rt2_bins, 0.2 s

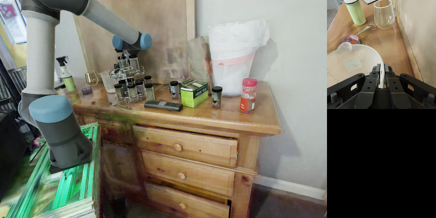R 256 579 115, -59 50 -64, 73 67 -14, 7. Camera 224 -609 355, 24 86 -44, 94 -32 -12

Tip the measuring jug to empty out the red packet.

0 128 128 136 128 128 128 255
